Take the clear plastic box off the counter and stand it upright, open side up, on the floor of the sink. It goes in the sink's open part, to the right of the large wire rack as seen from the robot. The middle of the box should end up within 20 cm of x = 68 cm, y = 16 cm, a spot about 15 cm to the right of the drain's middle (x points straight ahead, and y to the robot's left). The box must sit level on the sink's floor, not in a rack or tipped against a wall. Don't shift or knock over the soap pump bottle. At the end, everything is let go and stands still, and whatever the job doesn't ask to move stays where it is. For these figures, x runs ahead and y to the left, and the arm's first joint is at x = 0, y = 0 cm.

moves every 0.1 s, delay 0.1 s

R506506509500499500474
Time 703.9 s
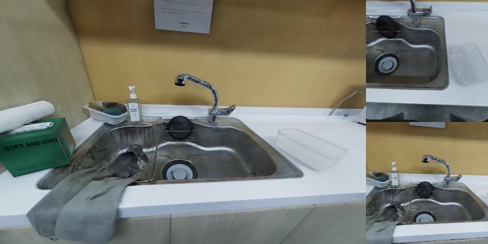C526 R586516292492567573599501510074

R513512519500497500474
R519520529499496500486
R521529535498494499508
R517535536496493499500
R516537535496491499500
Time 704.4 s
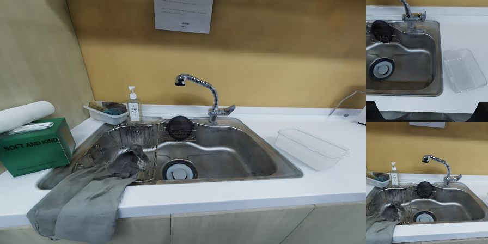C526 R593519300492566575599501510049

R516535535497491500500
R517534536498491500500
R511528526498493500500
R511530525498493500500
R512530526498492500500
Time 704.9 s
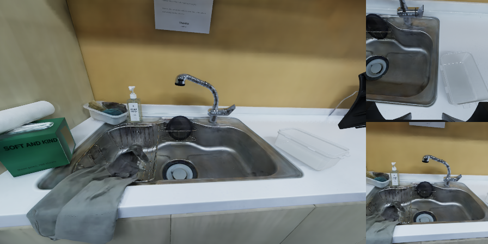C526 R600529312487567573599500517049

R517535531498492501500
R514533525497494501500
R513531525498494500500
R512525525500493500500
R514524527500493500500
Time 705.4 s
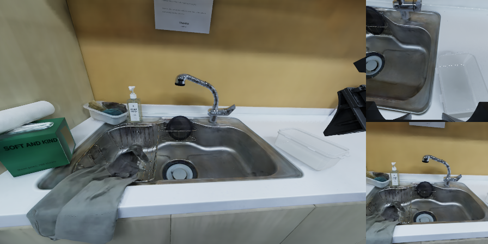C526 R606539320483569571597501523049

R513523524500495500500
R511523519499495500500
R507520515499495501500
R507518515499495501500
R507518514499496501500
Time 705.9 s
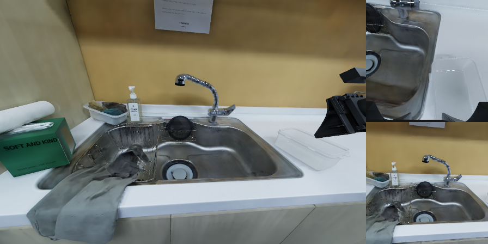C526 R611544327480568570596500527049

R506518511499497501500
R504516508
R504515508
R504516508
R505518509
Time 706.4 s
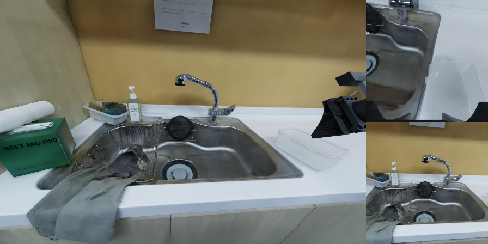C526 R612546330479568571596500528049

R506518508
R505515506
R503513505
R502511504
R501510504
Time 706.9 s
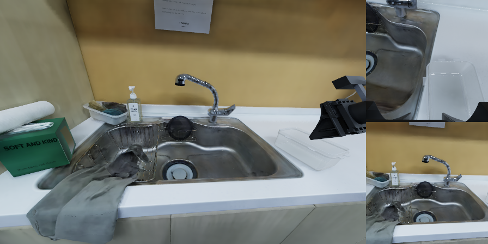C526 R613548331479568570596500528049

R501511503
R501511503
R501511502
R502508501
R501503500
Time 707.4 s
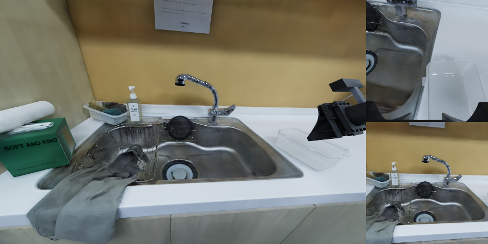C526 R613551332478569569596501529049

hold
R500498500
R499498499
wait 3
R498506506500499500500
R495513513500498500500
R493522520
R493528523500497500500
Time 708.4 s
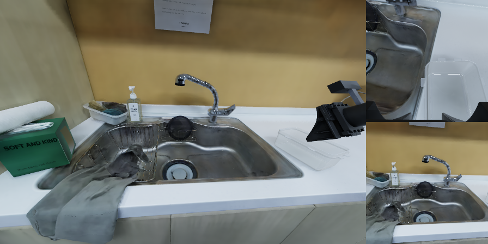C526 R614553334478568569596502529049

R491528520
R491520516
R492513514
R493509513
R493511512
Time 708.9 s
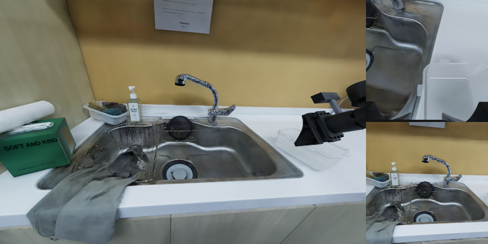C526 R613561339476569569595502531049

R493513510
R493514509
R494511507
R495512506
R495512506
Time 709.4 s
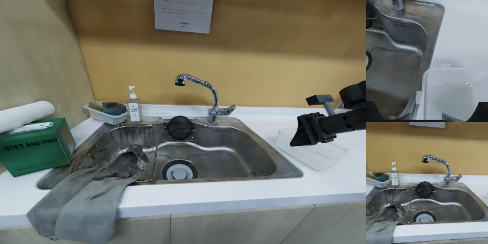C526 R612563342476568569595501532049

R494512506
R494511504
R495510503
R495509502
R496509502
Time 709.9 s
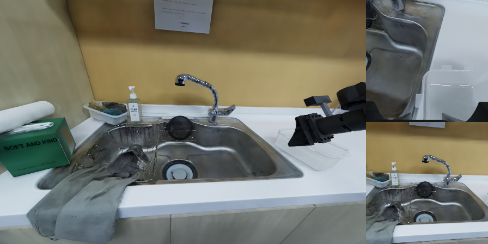C526 R612564343475568569595501533049

R496509501
R496508500
R498506500
R500504499
R502503499
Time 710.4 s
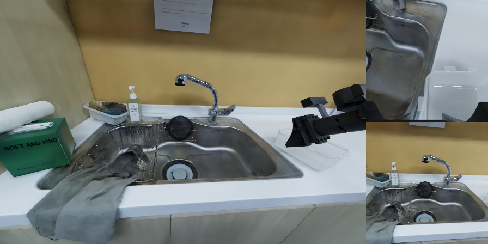C526 R610566343475568569595501533049

R502502499
R501502499
R501502499
R500502498
R500502498
R500502499
hold
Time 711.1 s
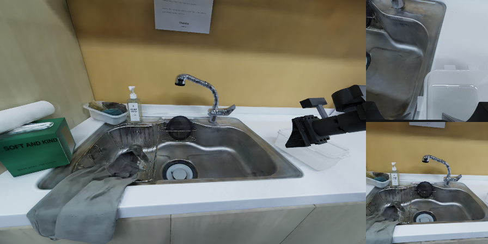C526 R610566343476569569595501532049

hold
hold
R501499500500500500460
R501499500500500500460
R500499500500500500465
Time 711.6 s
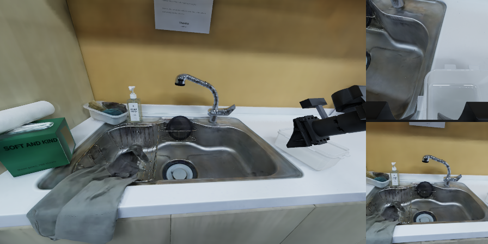C526 R610567343476569569595502532013

R500499500500500500487
R499499499500499500494
R499499499500499500494
R499499499500499500494
R499494499
R499488500
R496478500
R493471500
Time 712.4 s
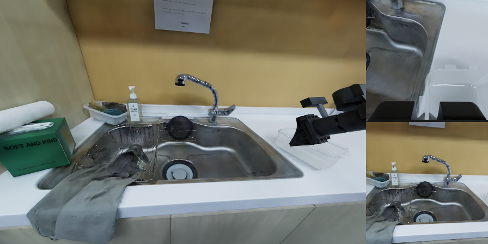C526 R611564344476569569595501532004

R490470501
R486470502
R487480500
R491490498
R497498497
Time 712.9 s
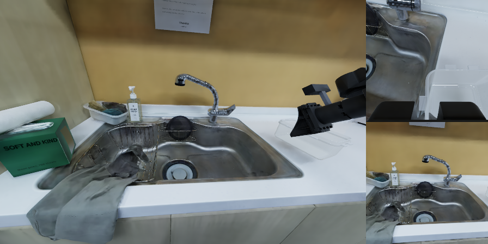C526 R607556345475568569594501533004

R500498498
R501497500
R501496501
R501495502
R501495502
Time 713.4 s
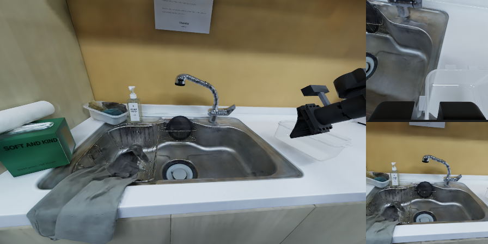C526 R607556344475569568595502533004

R500495502
R499497501
hold
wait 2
R486498502
R474497503
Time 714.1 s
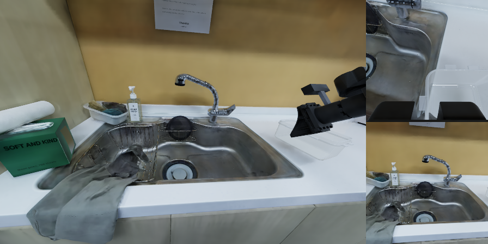C526 R607556344476569568595501532004

R461496505501499499496
R454495506
R460495507
R465494508503501500496
R467493511504501499496
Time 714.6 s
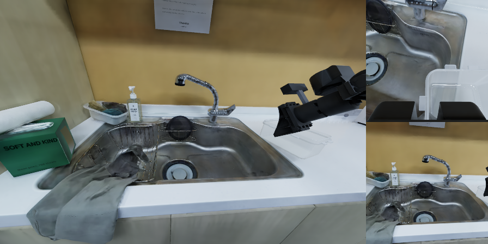C526 R590556345474571566593501536004

R465493513504501499496
R476494512504502499496
R472498510503501500496
R471500509
R465500512
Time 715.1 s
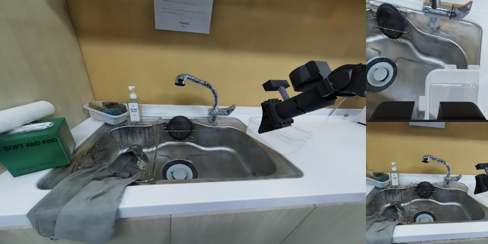C526 R575554347473569567593500538004

R474500510
R470501506501500499496
R470503504
R465504506
R475506503
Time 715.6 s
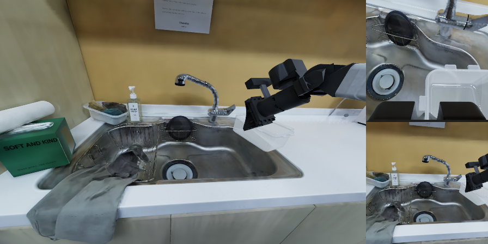C526 R560553351473567569592498538004

R473512500498501499496
R473516500
R468517503498501499496
R477514503
R480523501
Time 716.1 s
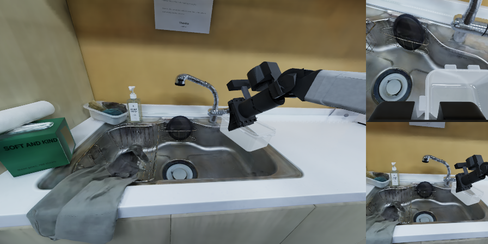C526 R546557352472567569592497540004

R485531501498501498496
R486539505
R490549510500501498496
R491555512
R494555514501500499496
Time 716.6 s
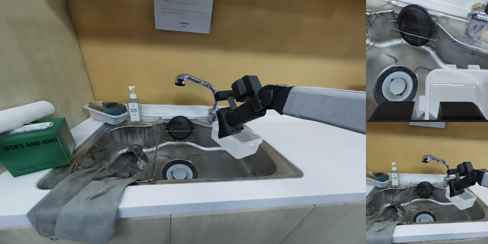C526 R539570352473570566591497541004

R498537514
R499532517
R499531519504500500496
R499537522503500500496
R501533517
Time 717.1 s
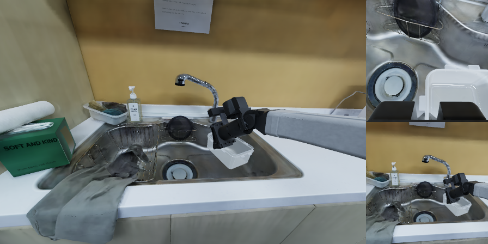C526 R538585356473570566591496541004

R502535516
R502532517502500499496
R501531522504500499496
R501522519505500500496
R503525514504500499496
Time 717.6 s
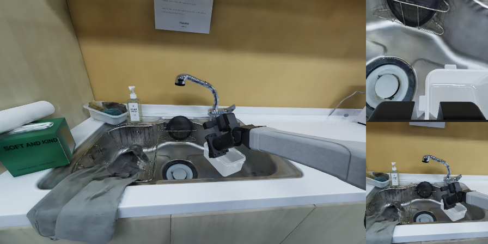C526 R536601360474571565591496541004

R505524512503500499496
R504525513503500499496
R505525511
R506522508
R506515508503500499496
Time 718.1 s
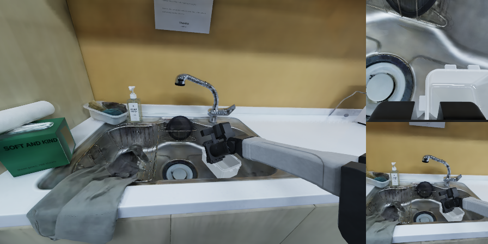C526 R536611361474572564591496541004

R506509510504500499496
R506509509504500499496
R506513507503500499496
R507514505
R507516504
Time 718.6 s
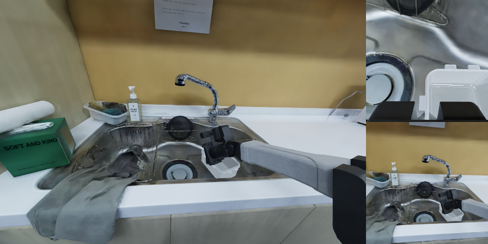C526 R536611363474570566591496541004

R508518503
R508518502
R508517501
R508515500
R508512501
